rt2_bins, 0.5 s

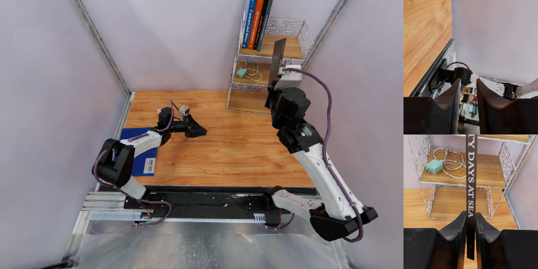R 347 -255 422, 99 -15 -6, -14 -98 11, 8. L 298 15 198, 20 -96 -20, 5 -19 98, 15. Camera -114 11 864, 51 2 -86, 2 -100 -1

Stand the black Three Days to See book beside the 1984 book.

0 153 103 164 131 93 120 255 128 128 128 128 128 128 208
